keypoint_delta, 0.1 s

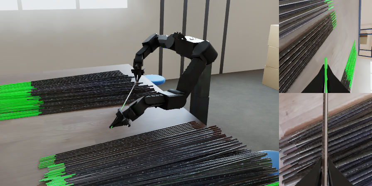R -20 672 2110, -7 85 -52, -99 0 14, 9. L -149 669 1315, -82 55 -14, -57 -82 10, 3. Camera 805, 0 34 94, 100 0 0

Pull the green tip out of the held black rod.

R498503512491503505509503503 L500500492503505499498498500
